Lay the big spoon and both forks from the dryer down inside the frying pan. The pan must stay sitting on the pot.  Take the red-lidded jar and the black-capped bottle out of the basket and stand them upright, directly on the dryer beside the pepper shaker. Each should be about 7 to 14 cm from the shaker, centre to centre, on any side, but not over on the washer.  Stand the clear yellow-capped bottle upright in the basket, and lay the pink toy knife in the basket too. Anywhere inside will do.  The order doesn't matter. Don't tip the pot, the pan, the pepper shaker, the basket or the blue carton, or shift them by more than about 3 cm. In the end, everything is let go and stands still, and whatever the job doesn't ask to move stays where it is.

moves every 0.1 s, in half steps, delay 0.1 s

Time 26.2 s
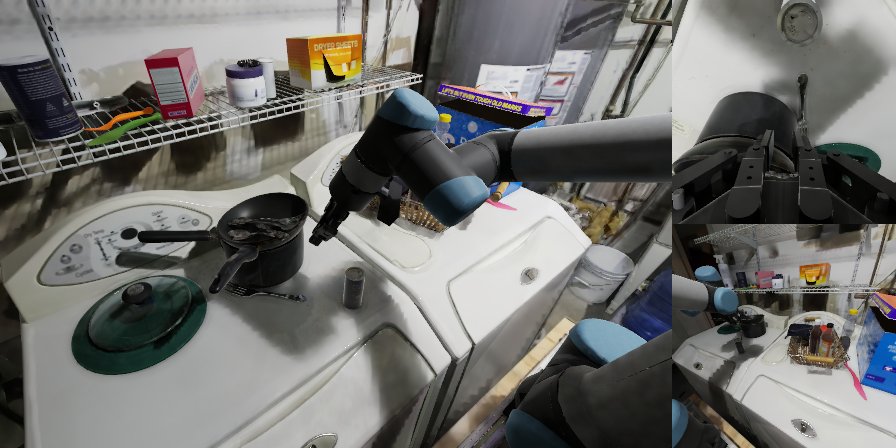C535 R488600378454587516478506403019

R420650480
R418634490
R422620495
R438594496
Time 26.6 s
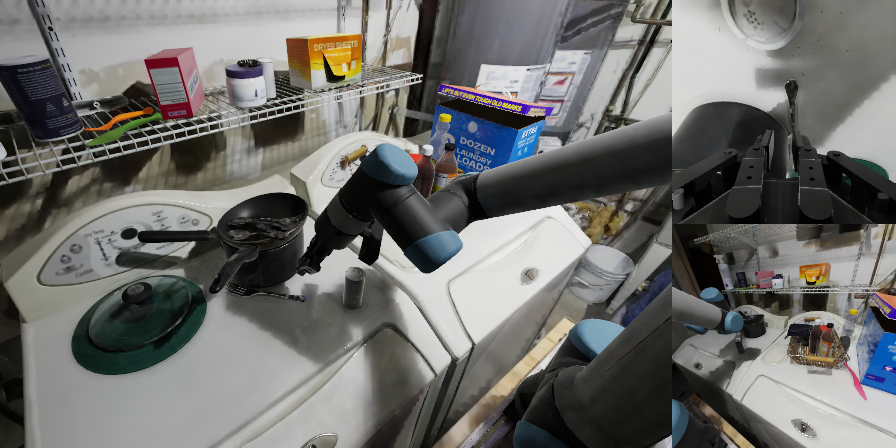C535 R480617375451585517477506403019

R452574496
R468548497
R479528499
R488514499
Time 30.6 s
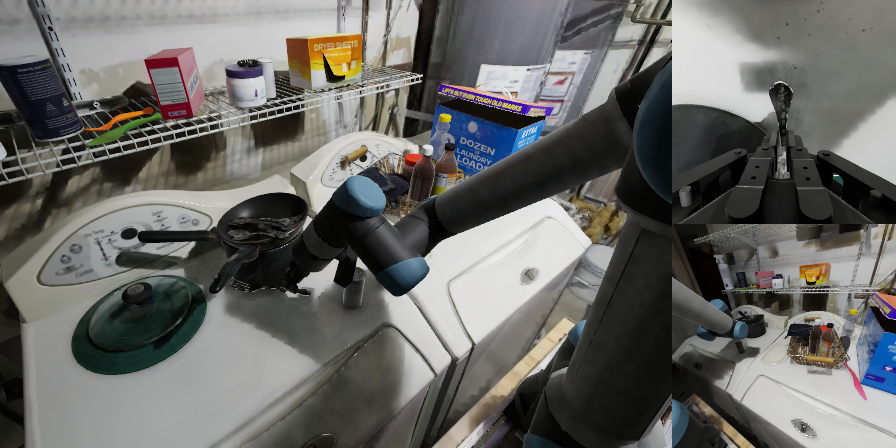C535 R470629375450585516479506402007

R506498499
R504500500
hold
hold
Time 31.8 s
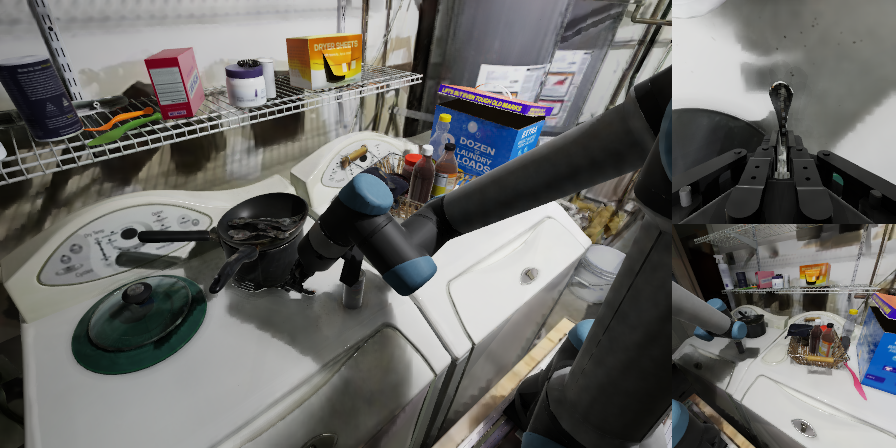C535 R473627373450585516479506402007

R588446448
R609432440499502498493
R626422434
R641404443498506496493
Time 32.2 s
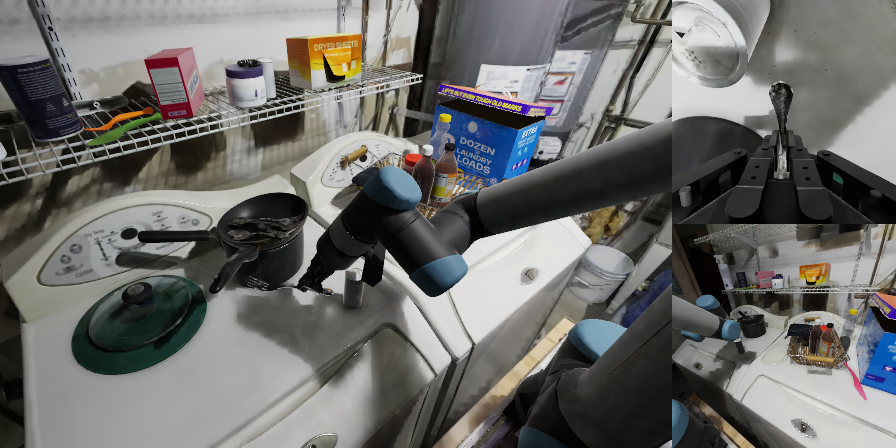C535 R484620368451585516479506402007

R652390453497510495493
R647382488496516491493
R639380519494520487493
R602384554493524486493
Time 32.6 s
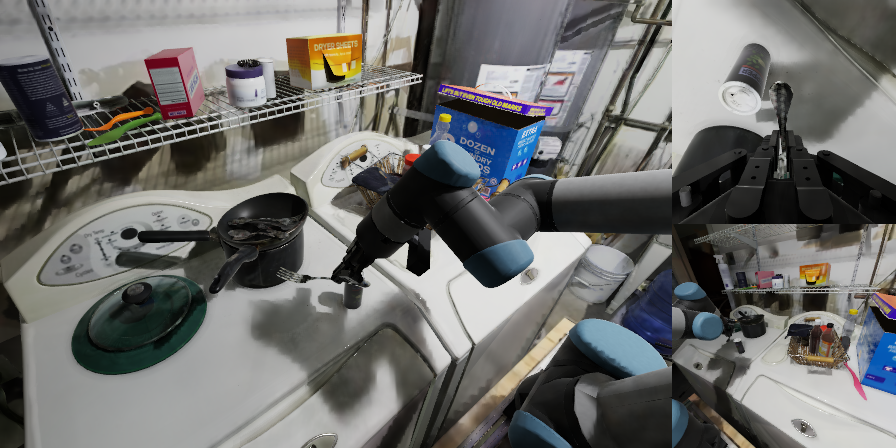C535 R501608363453587517475505403007

R568386579493526486493
R508396598492530484493
R459406610491534482493
R400422617490538478493
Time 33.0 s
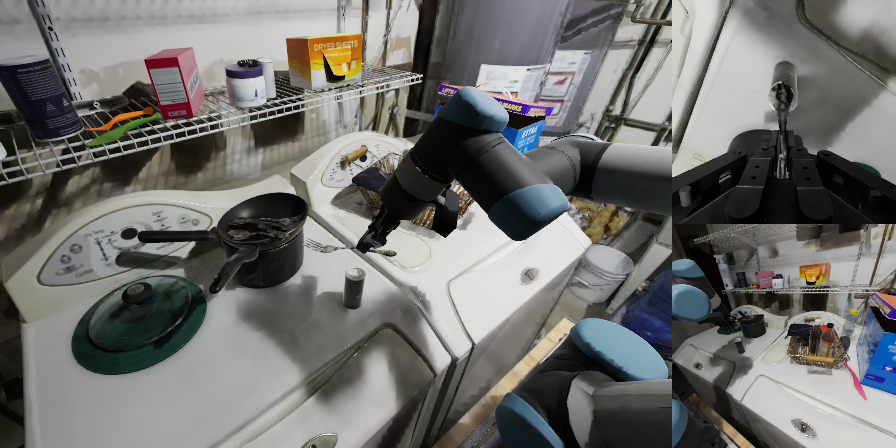C535 R510595371461590519465504406007

R357438618491540476493
R323456616491542476493
R301470613490544474493
R305496603492538477493
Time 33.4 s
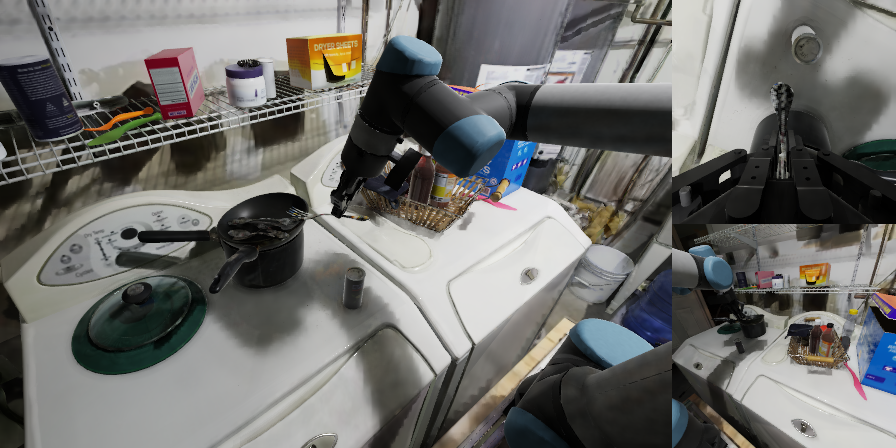C535 R496586385473594520450504413007

R312520595493532481493
R347548574497522488493
R378568555497512493493
R418570536498506496493
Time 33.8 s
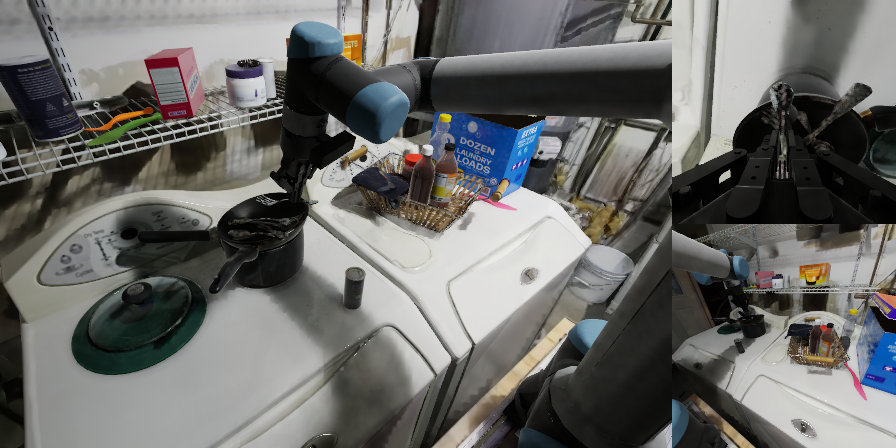C535 R474587397484597520439506421007

R446566521
R467554513
R479544508
R488532503
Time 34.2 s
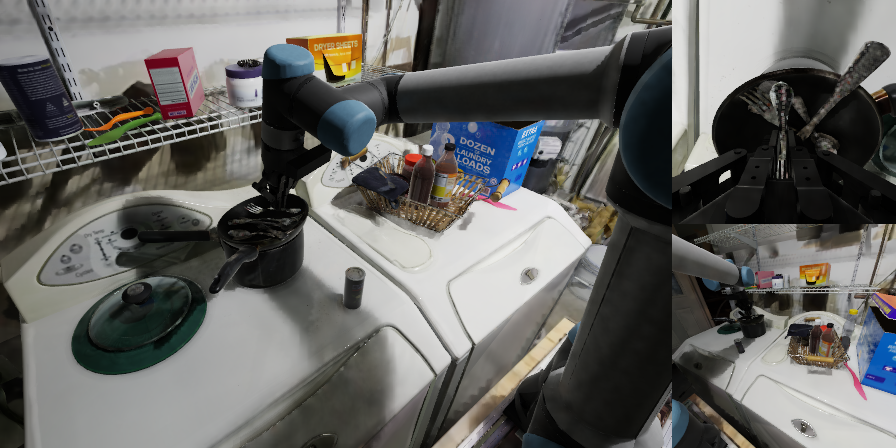C535 R467595401485597519438506422007

R492522502
R495514498
R495508498
R496506497
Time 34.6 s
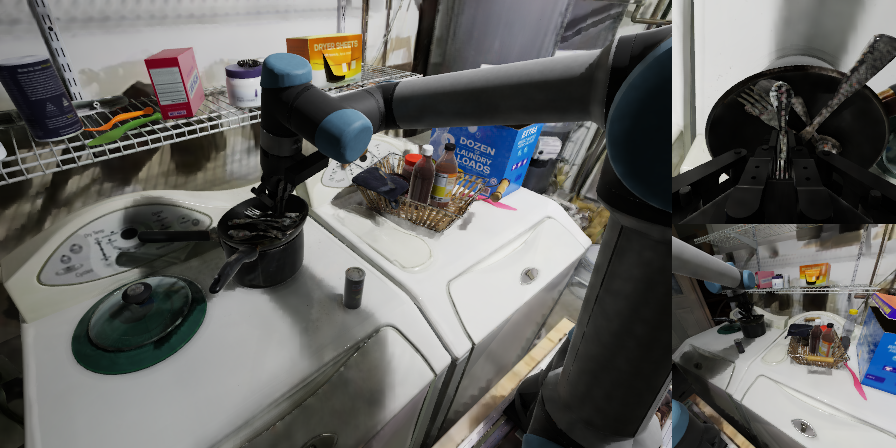C535 R466598401485597520438506422007

R496506497
R496504497
R497504499
hold
hold
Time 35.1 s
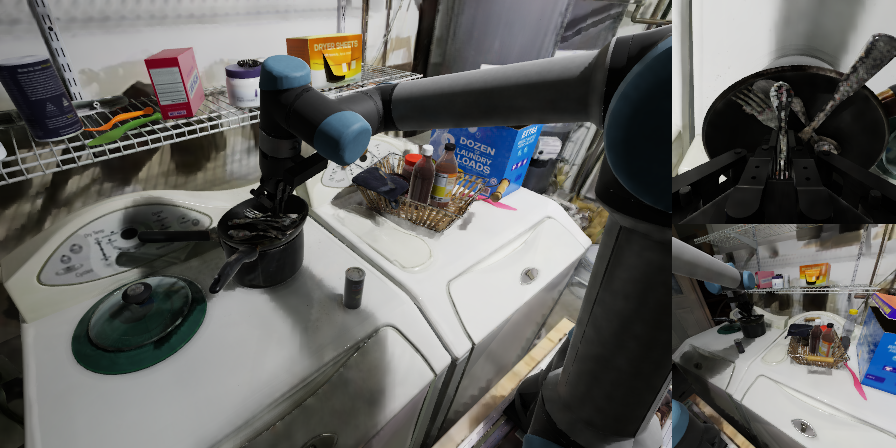C535 R466598401485597520438506422007

hold
hold
R500498500500500500514
R500498500500500500514
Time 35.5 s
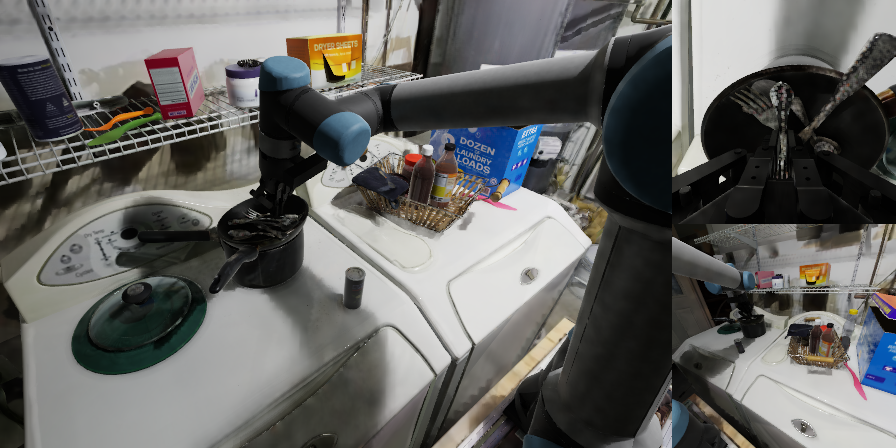C535 R465599401485597520438506422007

R500498500500500500514
R500498500500500500514
R500498500500500500511
hold
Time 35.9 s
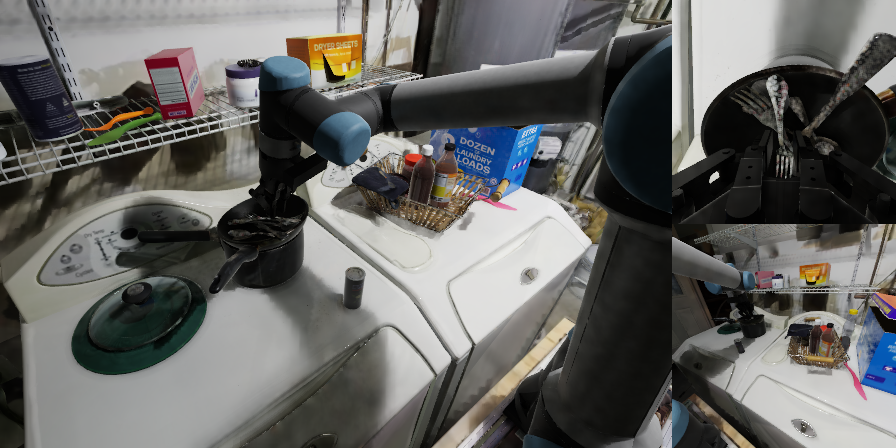C535 R465599401485597520438506422021

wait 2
R505482506
R510466513500502500500
R533462537497508499500
R555460560496512500500
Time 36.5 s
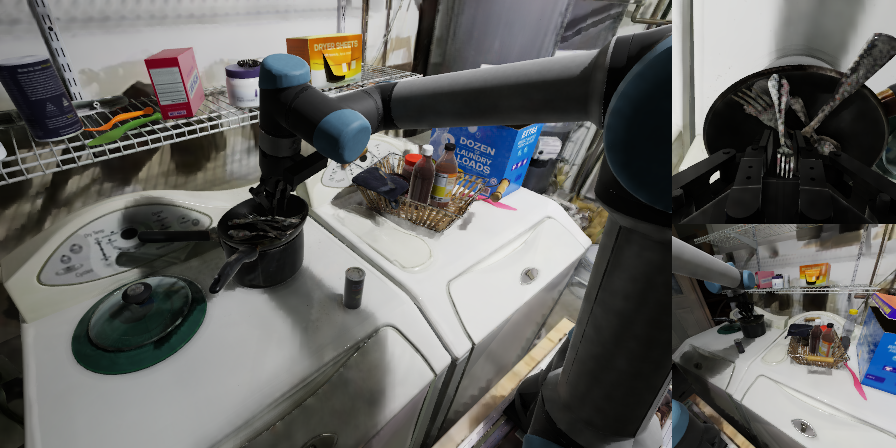C535 R466597401485597519438506422021

R586468590492520497500
R610474612489526496500
R634482634487532495500
R649488649485536496500
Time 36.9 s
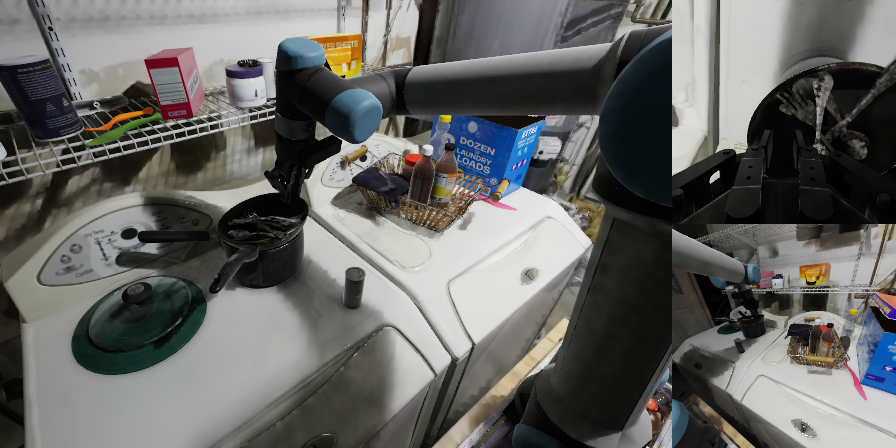C535 R475594411488598518432505427021

R661492659485536496500
R668494664483538497500
R671496667483538497500
R674498668482540495500
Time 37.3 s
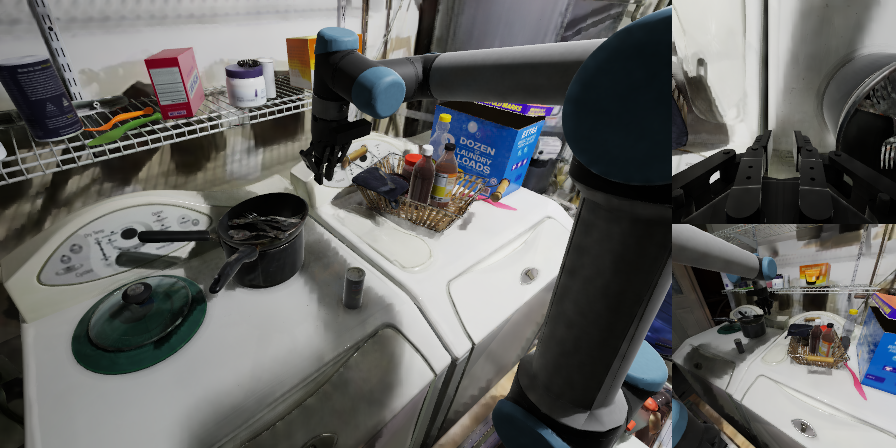C535 R496592432493599512421502439021

R676500667482540495500
R677500664481540493500
R679502664482538495519
R679502661482536495519
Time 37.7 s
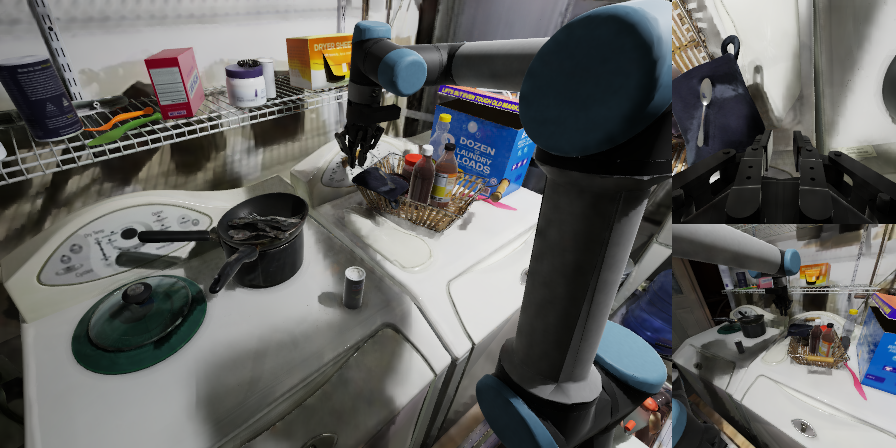C535 R514592449496600506413500451021

R682504657485534496539
R685506654485534496539
R677508642485534496540
R668510631484536494540
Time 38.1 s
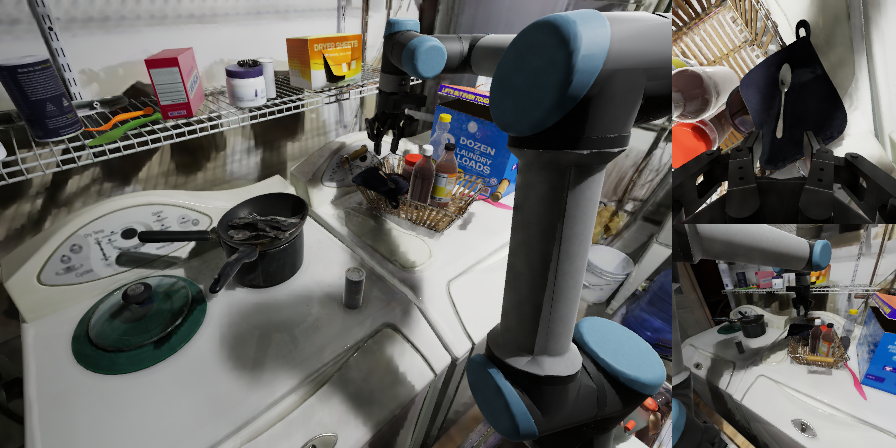C535 R538592471499600499406499466048

R648516612484536494537
R628520594484534494525
R597526569485532496521
R571532548485530496510
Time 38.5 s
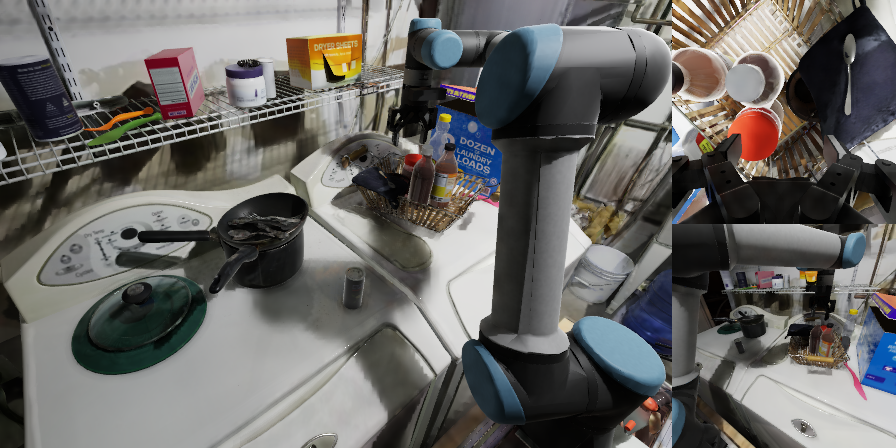C535 R553593482501600494402499479078

R547526529490522498500
R528520518493516499500
R518514509496510500500
R510508506
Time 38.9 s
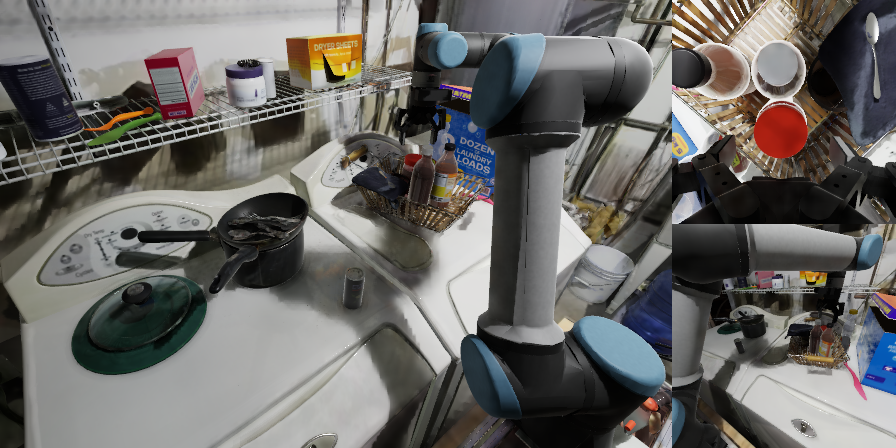C535 R559596487501599489401500488085

R506506504
R505504502
R504504503
hold
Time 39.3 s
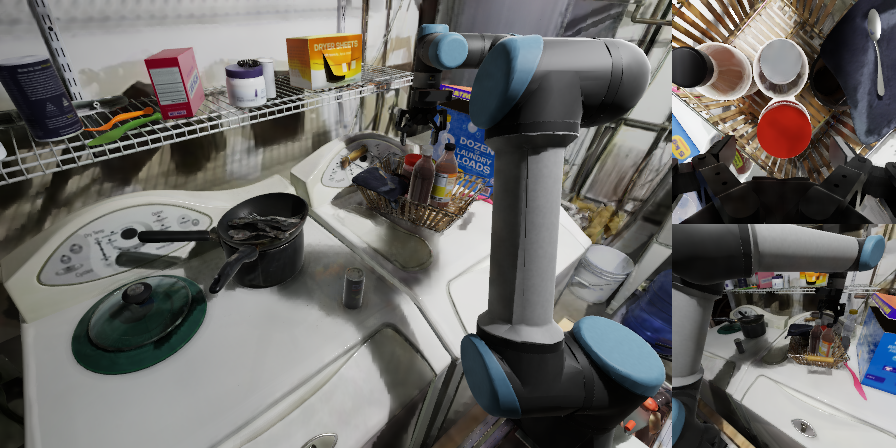C535 R560597487501599488400500490085

hold
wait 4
R497512499
R497524499
R495542498
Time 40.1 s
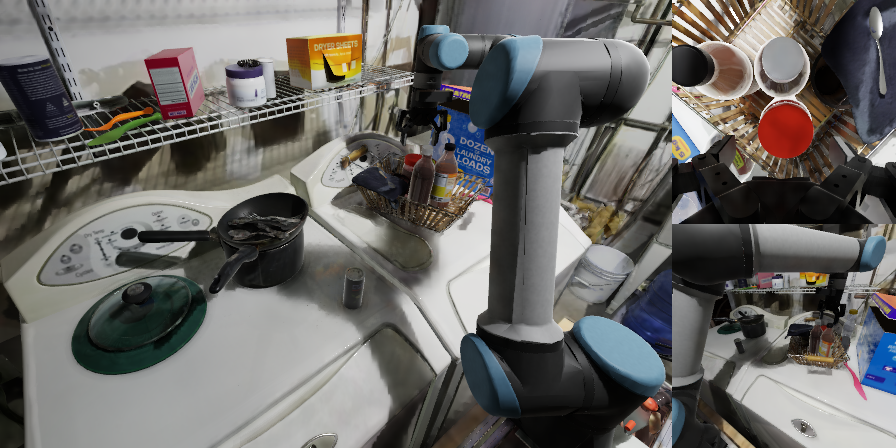C535 R560598488500599488400499491085

R493558499
R494564496
R495564494
R495558494
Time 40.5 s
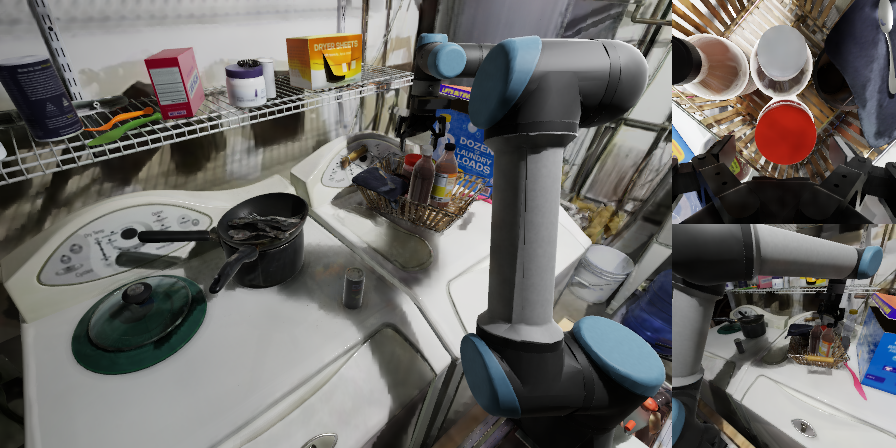C535 R560603488500599488400499491085

R496550491
R495536494
R495524494
R496516495
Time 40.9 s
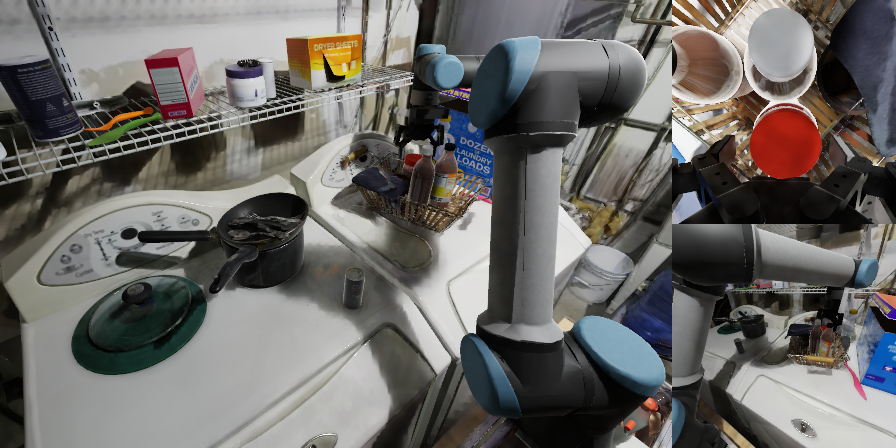C535 R560609487500599488400499491085

R496510495
R496508495499498498460
R495506498499498498460
R496504497499498498460
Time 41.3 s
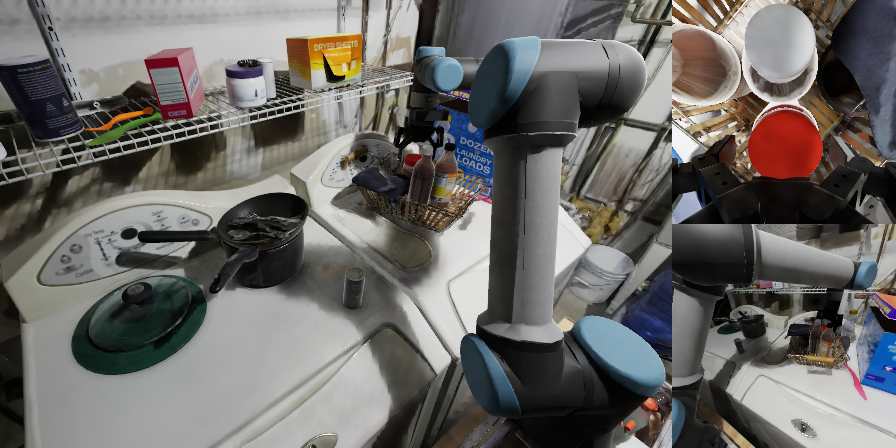C535 R560610487501599488400499491085

R497502499
R499500498500500500460
R500500500500500500460
R500500500500500500460
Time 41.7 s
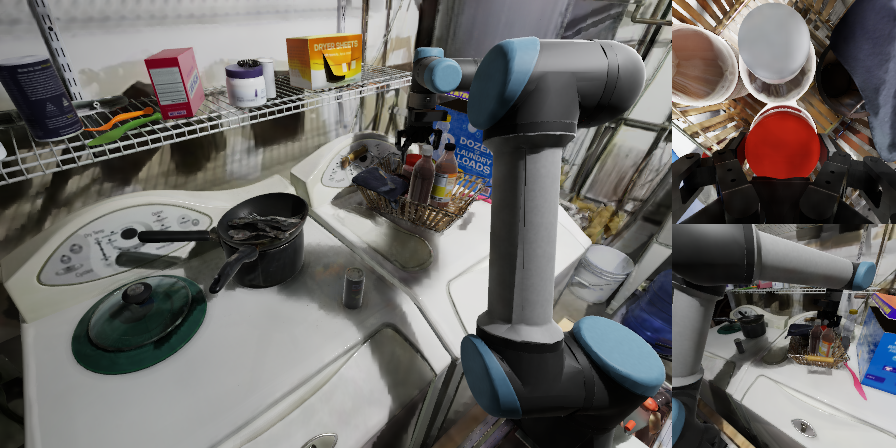C535 R559610487501599488400500490062

R500500500500500500460
R496486502
R493472503
R488450508
R485432511
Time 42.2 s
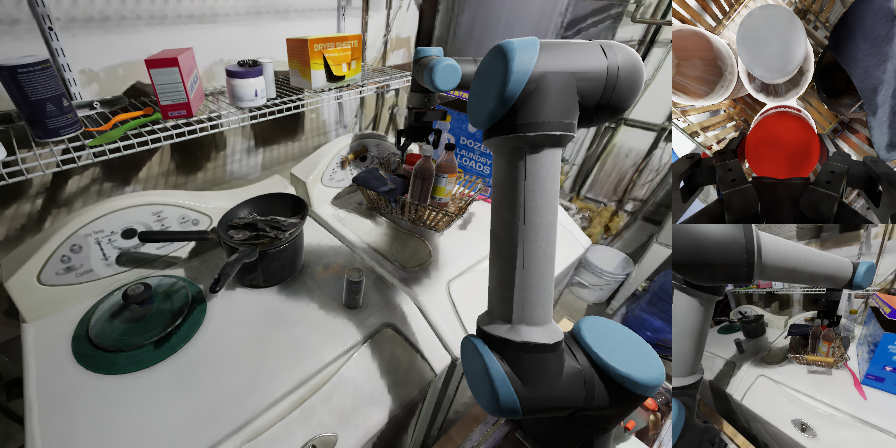C535 R559609487501599488401500490062

R477404513
R472382515
R458366504
R446356494
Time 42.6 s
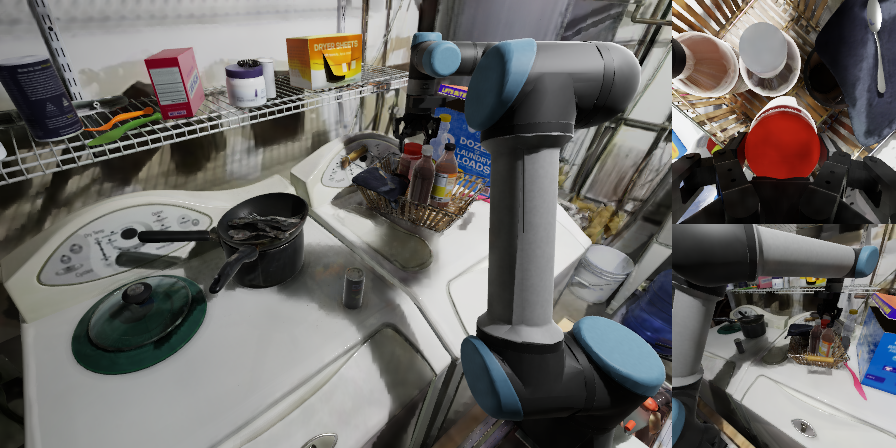C535 R556599488501599488401500490062

R425358462501496502490
R408364435501494502490
R390392393501490502490
R376416359501486502490
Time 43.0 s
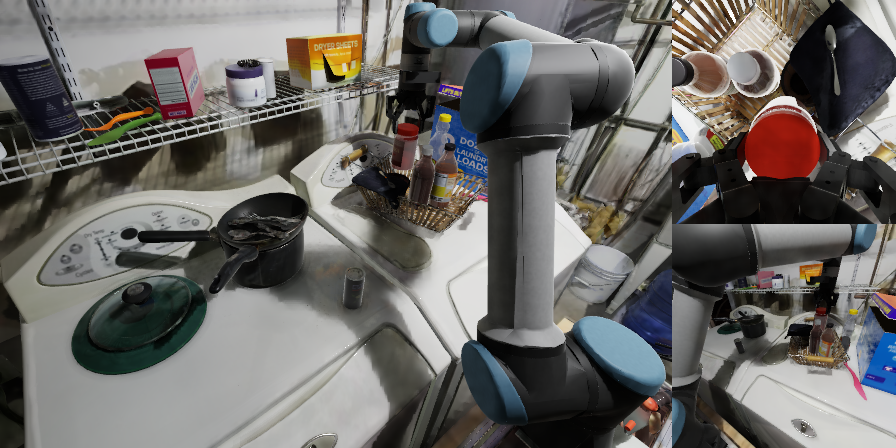C535 R547583484501599487401500488062

R366440333502486499490
R362458315502484499490
R366472304502484499490
R370478298503484501490
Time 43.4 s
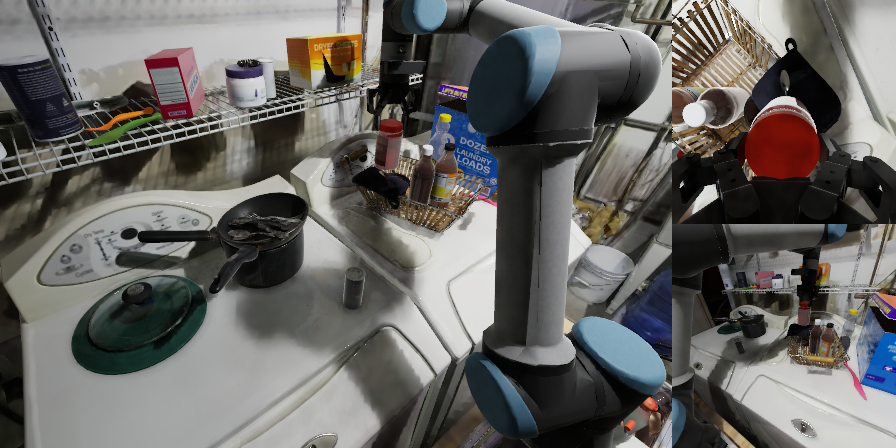C535 R532577467502599487402500483062

R378486292503484501490
R384492287501486502490
R393498283501484502490
R399504280501484502490
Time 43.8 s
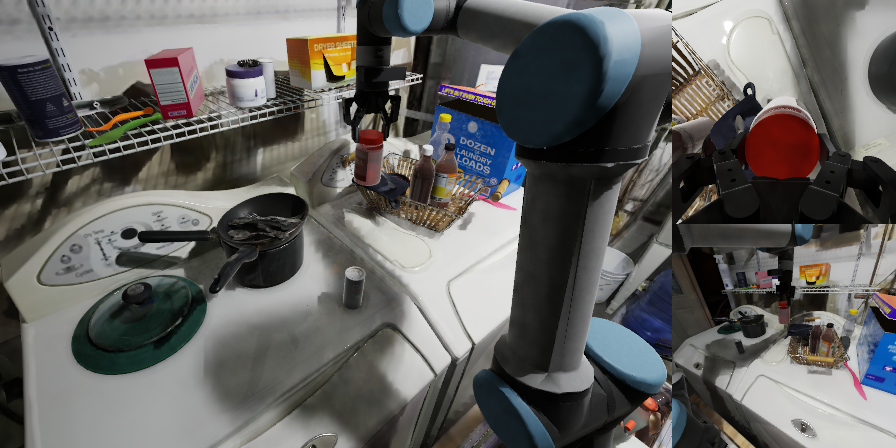C535 R517576442503599488403500476062

R409508278501484502490
R414512275501484502490
R420516273503484501490
R426520272503484501490
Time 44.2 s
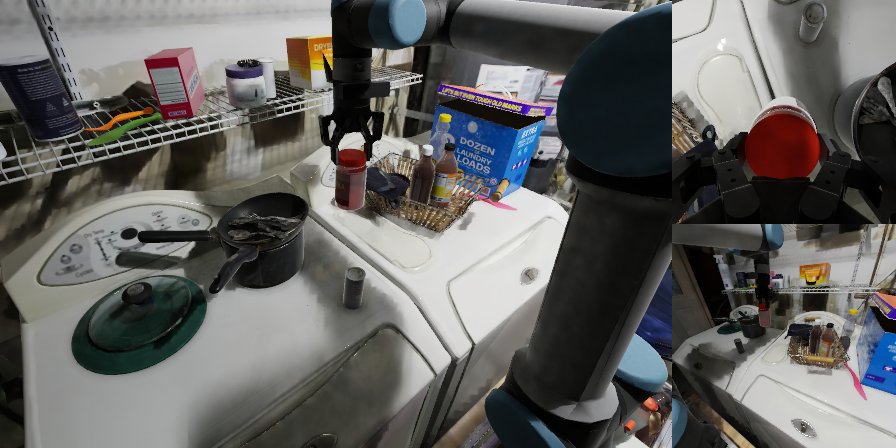C535 R505578415504599488405500469062

R428520271503484501490
R429520268501484502490
R431540278501484502490
R434558288501482502490
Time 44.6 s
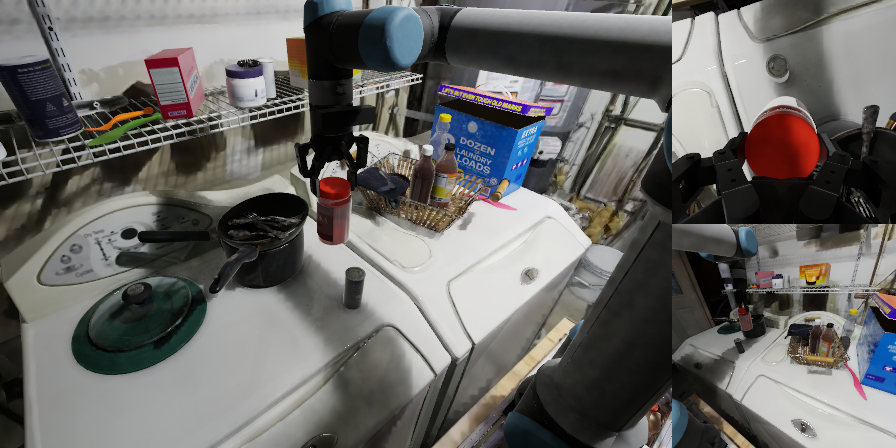C535 R495581388505599488407501463062

R441592322501476502490
R449618354501470502490
R461628399501470502490
R471628434501470502490
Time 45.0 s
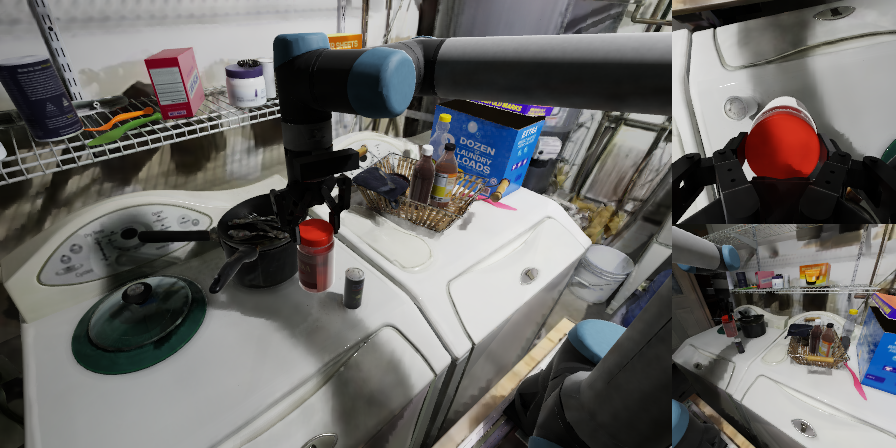C535 R488592365506599489411500454062

R482608462501476502490
R488588479500482500490
R493566490500488500490
R496550497500494500490
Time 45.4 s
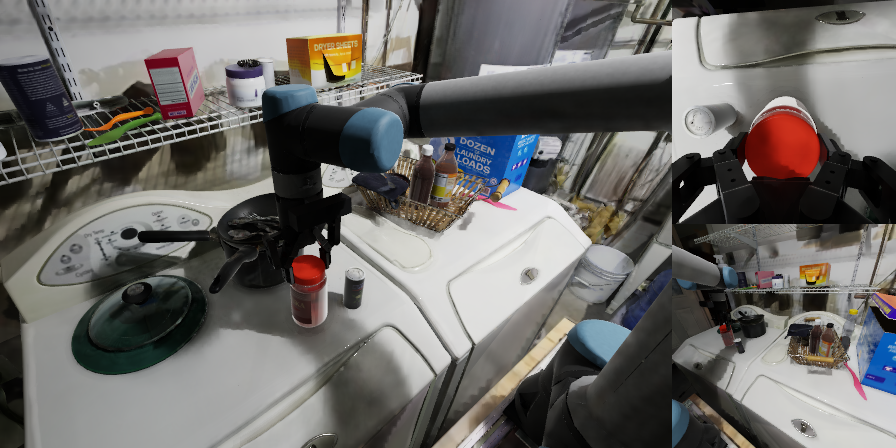C535 R485606359507599490417500445062

R498532501
R498518501
R501508502
hold
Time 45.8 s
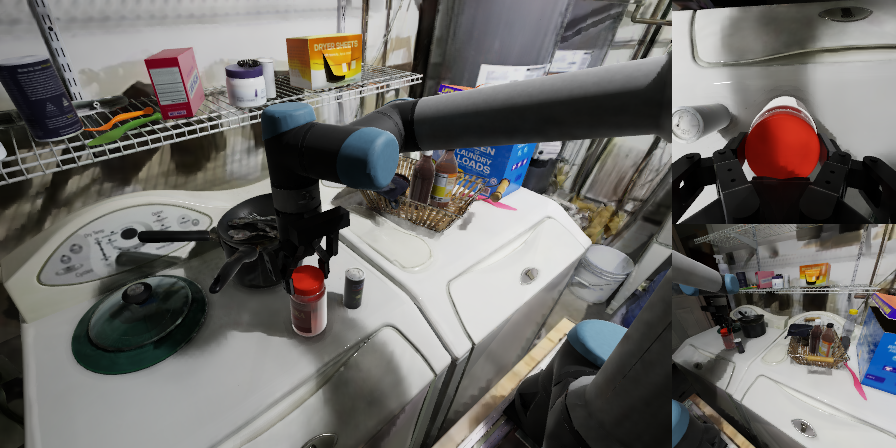C535 R485611359507599490418500443062

hold
hold
hold
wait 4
R498498501500500500524
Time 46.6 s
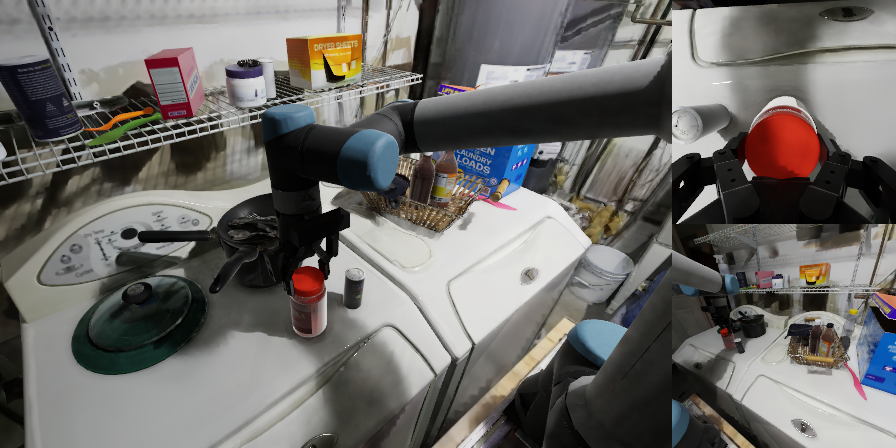C535 R485611359507599490418500443062

R498498501500500500524
R498498501500500500524
R498498501500500500524
R500498500500500500524
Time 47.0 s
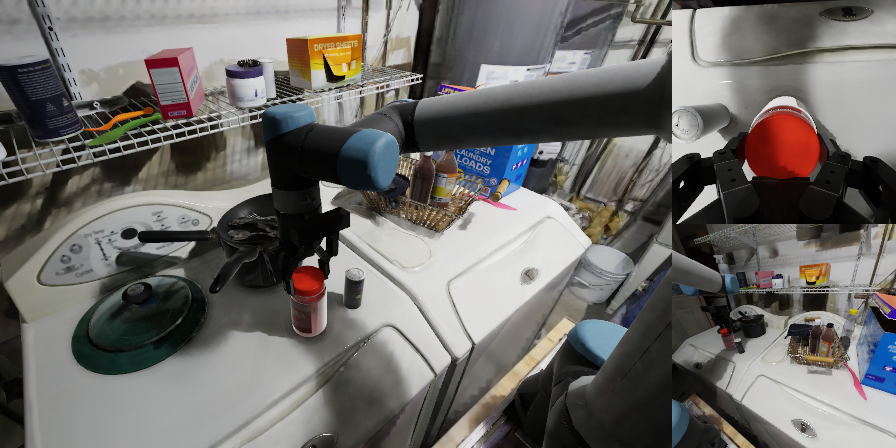C535 R485611359507599490418500443069

R500500500500500500509
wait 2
R496482506
R492464511
R512448539
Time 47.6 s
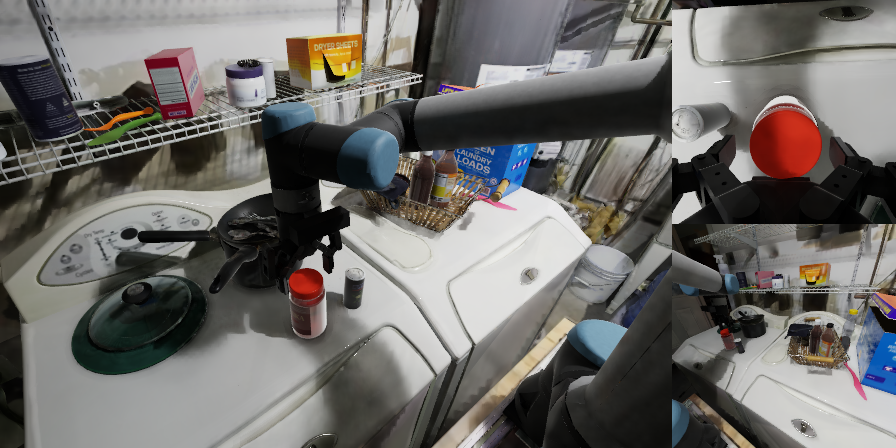C535 R485610359507599490418500443085

R532438563501498502500
R566440599501494502500
R597444627502490504500
R623452650504488503500
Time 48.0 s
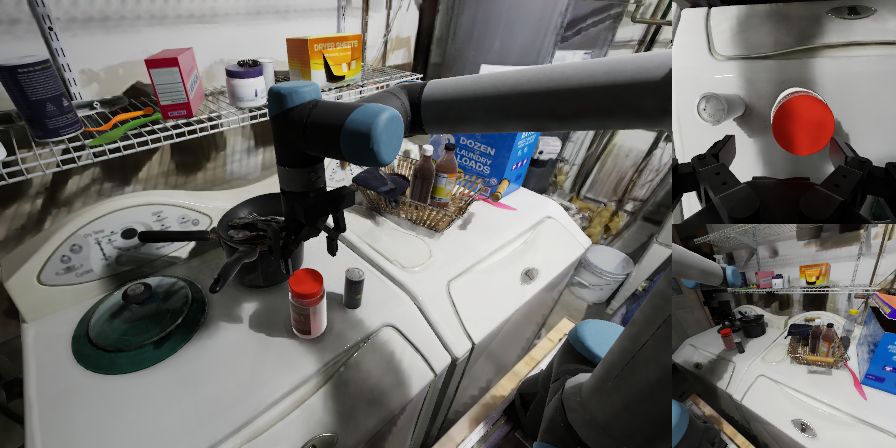C535 R488603366507599490418500442085

R644458666504488503500
R655462675504486503500
R663464678504486503500
R665462681502486504500
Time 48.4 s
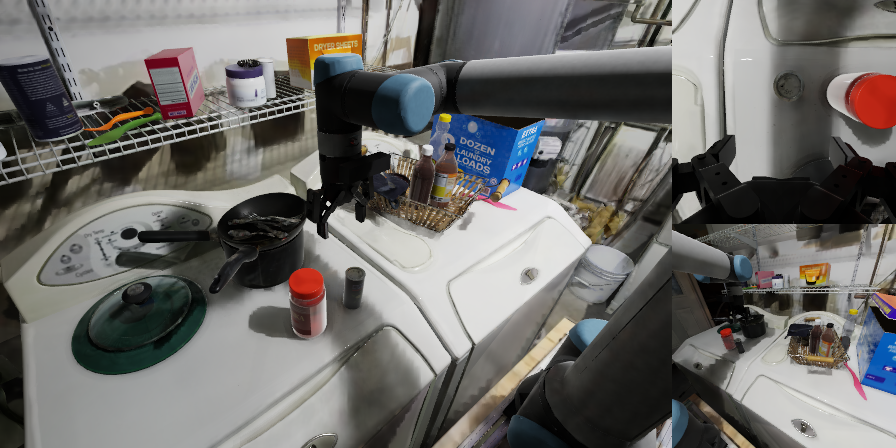C535 R503598386506600492421500438085

R666462680502488504500
R666458683502488504500
R666454683504488503500
R664452684504486503490
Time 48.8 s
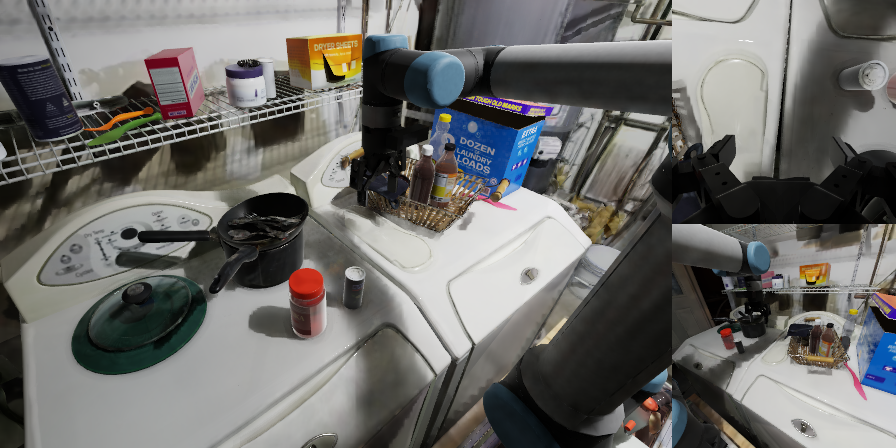C535 R523593408504600493425499434085

R664452684504486503490
R662452685503486501484
R662450685503486501484
R660448686503486501484
